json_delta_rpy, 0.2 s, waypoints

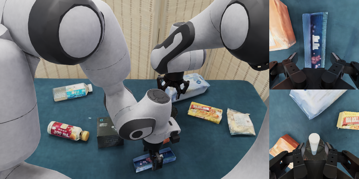R 529 -141 132, 0 0 -100, -28 -96 0, 50. L 278 -46 24, 0 0 -100, -94 -34 0, 80. Camera -186 32 774, 76 -1 -65, 0 -100 3

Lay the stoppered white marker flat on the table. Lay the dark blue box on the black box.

{"right": {"position": {"x": -0.3, "y": 1.3, "z": -9.0}, "rotation": {"roll": 0.4, "pitch": 0.1, "yaw": -0.6}}, "left": {"position": {"x": -0.7, "y": -3.1, "z": -5.6}}}
